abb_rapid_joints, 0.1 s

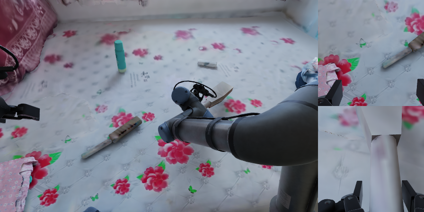R joints -61 -112 -112 -38 50 77, 640 -297 87, 39 -52 -76, -78 -62 3, 50. L joints -44 -53 -110 -85 71 41, 368 368 413, 47 1 -88, 1 -100 0, 87. Camera -6 9 841, 67 -8 -74, -10 -99 2
T_ROB_R: MoveAbsJ [-60.9,-112.4,-112.2,-38.4,50.0,76.6], vmax, fine, tool0;
T_ROB_R: g_MoveTo 49.7;
T_ROB_L: MoveAbsJ [-44.5,-53.0,-110.4,-85.5,70.8,40.5], vmax, fine, tool0;
T_ROB_L: g_MoveTo 87.3;

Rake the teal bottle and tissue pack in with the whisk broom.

T_ROB_R: MoveAbsJ [-67.4,-121.9,-96.9,-38.4,53.3,67.3], vmax, fine, tool0;
T_ROB_R: g_MoveTo 9.0;
